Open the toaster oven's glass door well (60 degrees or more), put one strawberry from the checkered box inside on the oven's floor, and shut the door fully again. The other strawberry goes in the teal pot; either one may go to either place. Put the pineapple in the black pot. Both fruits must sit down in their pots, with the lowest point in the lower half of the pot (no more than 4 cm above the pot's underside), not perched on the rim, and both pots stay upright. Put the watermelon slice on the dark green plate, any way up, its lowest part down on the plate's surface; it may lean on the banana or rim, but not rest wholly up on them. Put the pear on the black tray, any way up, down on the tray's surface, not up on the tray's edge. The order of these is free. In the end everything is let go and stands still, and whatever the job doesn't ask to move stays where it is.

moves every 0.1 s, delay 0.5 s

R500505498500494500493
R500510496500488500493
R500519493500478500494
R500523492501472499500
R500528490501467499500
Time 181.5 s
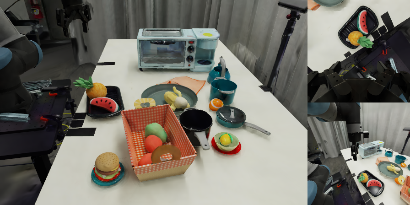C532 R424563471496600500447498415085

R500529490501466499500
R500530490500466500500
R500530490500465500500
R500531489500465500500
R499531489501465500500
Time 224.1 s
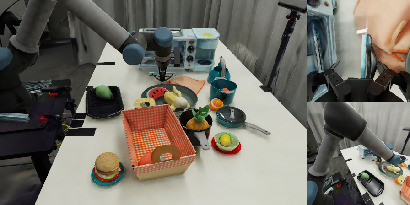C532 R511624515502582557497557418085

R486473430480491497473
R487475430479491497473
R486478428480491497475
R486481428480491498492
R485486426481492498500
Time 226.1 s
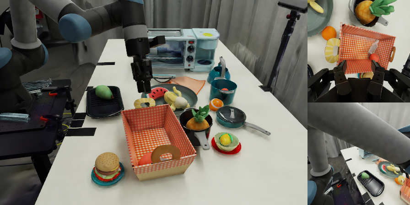C532 R491591404514590458537456418058

R502523489
R501513495
R499505500
R499505500
R499505500
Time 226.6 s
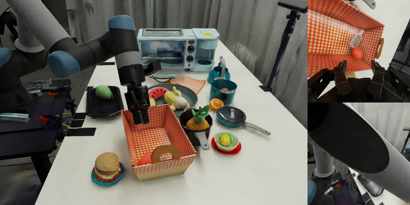C532 R490602378519582446541443428058

R499503500
R499502500
hold
hold
hold
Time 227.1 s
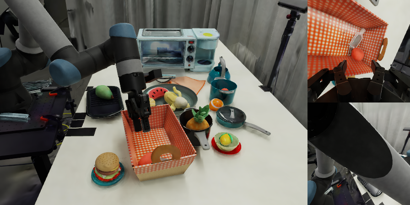C532 R490606376519582446541444428058

hold
R501511495
R503522489
R506533482500499501500
R508536478
R508530480
R506522484
R505514489
R505513490
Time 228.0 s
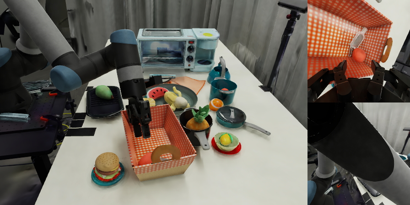C532 R491612374519582447541444428058

R505512491
R505512491
R504507494
R503502496
R501498499
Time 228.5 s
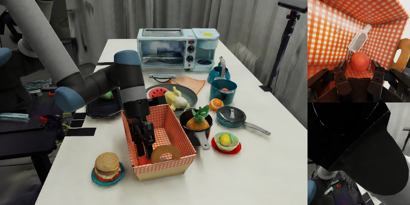C532 R493623367518583447542445428058

R501498499
R501500500500500500460
R501500499500500500460
R501500499500500500460
R500500500500500500461
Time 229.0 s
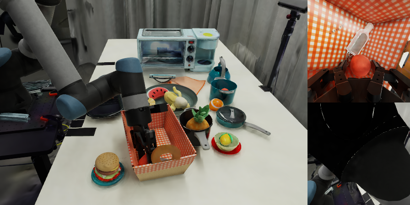C532 R494627364518583447542445428058

R500501500500500500463
R500501501500500500463
R500501501500500500463
hold
hold
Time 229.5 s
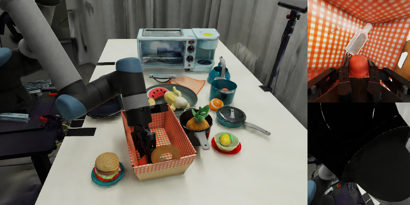C532 R494627364518583447542444428037

R497490507
R495480513
R493470519
R493468520
R491460525
R490453530
R491449543503497499490
R493452554506494499490
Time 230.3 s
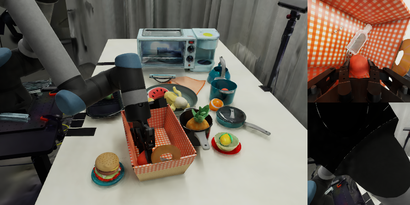C532 R493623367518583447542445428037

R500467567513488499490
R505480574517484499490
R510490578520481498490
R509491578519480498490
R510492578519480498490
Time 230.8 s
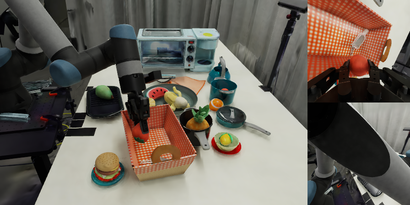C532 R490606380519584449544446428037

R509492578520480499490
R509492578520481499490
R509491578520481499490
R509492578519481498490
R510493578519481498490
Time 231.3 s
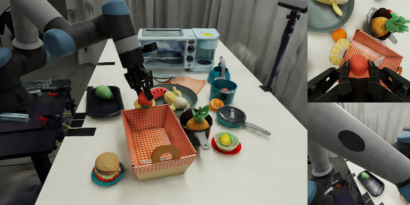C532 R493598413530593479561464430037

R510497577519482498490
R510500577519482498490
R509505576518483499490
R509507577517483499490
R509511576516484499490
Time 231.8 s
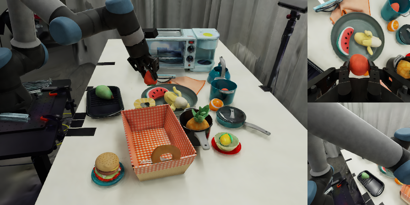C532 R497596448532593519580484443037

R509512576516484498490
R509514575516485499490
R509514575516484499490
R509513572516485499490
R508513570515485499490
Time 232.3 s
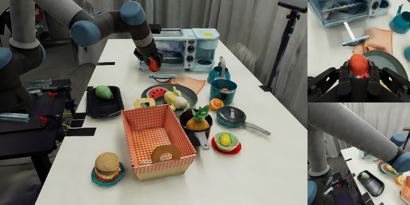C532 R501598483524582552593496464037

R506510555512489499490
R505508543509491500490
R502503521505496500490
R502501510
hold
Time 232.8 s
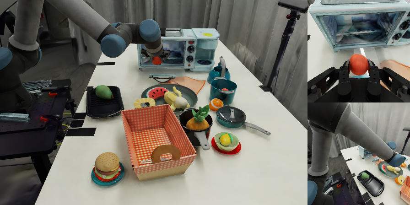C532 R505604516510566575599500487037

hold
hold
hold
R500503513
R501508525
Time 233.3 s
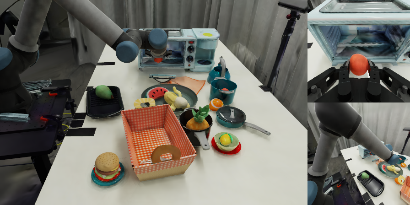C532 R506607530503558582600501496037

R502513541
R502516548500499499490
R502515547
R501513541
R501512527
R500514518
R501510507
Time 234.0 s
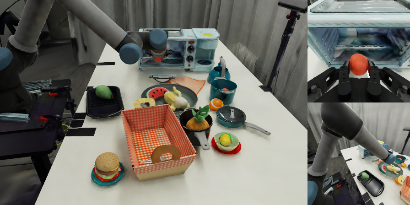C532 R507610539503558582600500496037

R501505503
R501502501499500500521
R500502501499500500521
R500502501499500500521
R500501500500500500513
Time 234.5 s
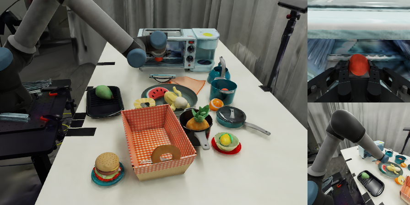C532 R507616554503557582600500497037

hold
hold
hold
R500494490500501501500
R499488480
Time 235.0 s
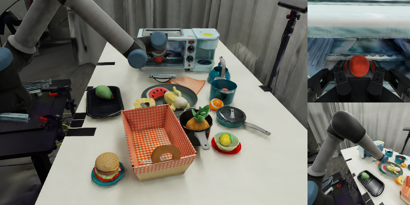C532 R507616554503558581600499497058

R495482462
R491480451498500500500
R483486440495500500500
R478493438493500500500
R474500436492500500460
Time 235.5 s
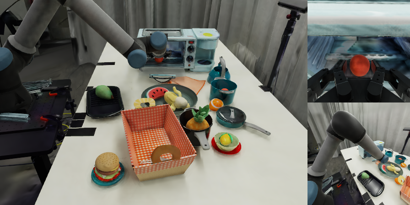C532 R507616553503558581600500497058

R474500436492500499460
R474505438493500499460
R474509441494500500461
R477519452495500500476
R480525462496500500487
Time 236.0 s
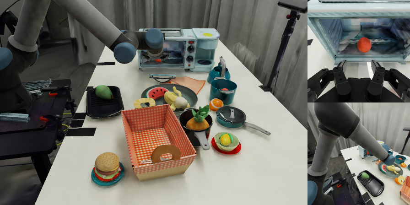C532 R501612529502563578600501496057

R485527477
R489525484
R494515493
R497507497
hold
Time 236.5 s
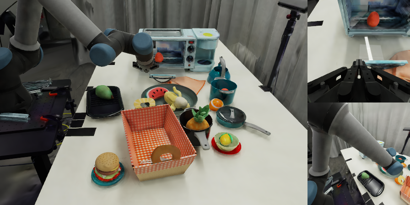C532 R490617504502570571600501496001

hold
hold
R498501500
hold
hold
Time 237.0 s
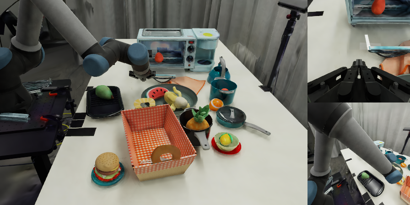C532 R487625499502571570600500496001

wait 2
R500508508
R501517516
R501518526
R501512529
R500495522
R500483512
R500470506
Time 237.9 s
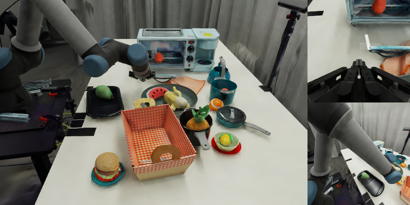C532 R487626500502571570600500496001

R501465507
R501459512
R502455516
R502454523
R502455528
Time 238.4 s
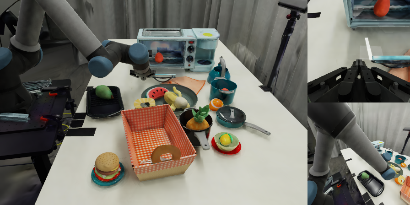C532 R487626509502571570600501496001

R502460535
R503463539
R503471540
R503475540
R502482534
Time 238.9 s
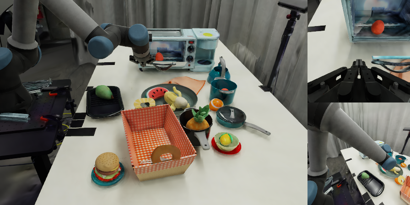C532 R487609515502571570600501496001

R502486530
R502492524
R502494521
R501496517
R501497514
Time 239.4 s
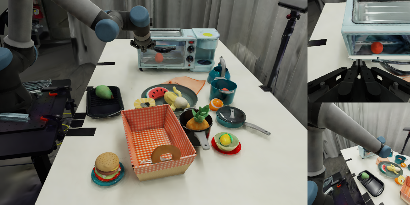C532 R488597531502571570600501496001

R501499509
R502499505
R501499502
R501499502
R501499502
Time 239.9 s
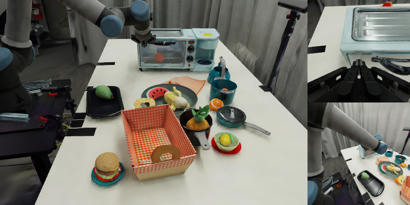C532 R488594540502571570600501496001

R500499502
R500500502
R500500502
R500499502
R500499502
R500499502
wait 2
R499495490
R499491478
R499480459
R499472449
R498461447
R499456453
R499460464500501499540
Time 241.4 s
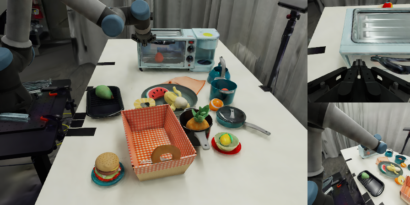C532 R488593540502571570600501496001

R500469472500501499540
R500483485500500499540
R501491493500500499540
R500497498500500499540
R500498498500501499540
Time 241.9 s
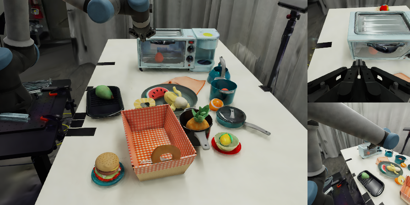C532 R487580520502571570600501496002

R500498498500500499529
R500498498500500500516
hold
hold
hold
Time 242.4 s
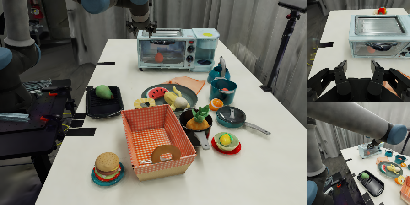C532 R487574515503571571600500496062

hold
hold
hold
hold
hold
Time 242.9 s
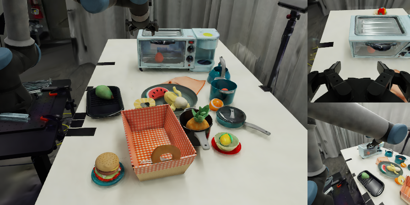C532 R487574514503571571600500496084

hold
hold
hold
hold
hold
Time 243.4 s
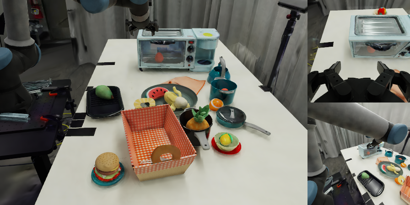C532 R487574514503571571600500496084

hold
hold
hold
hold
hold
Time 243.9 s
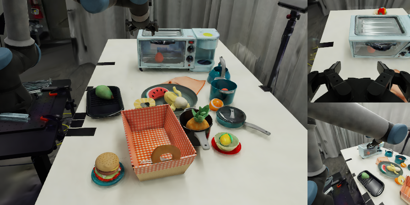C532 R487574514503571571600500496084

done
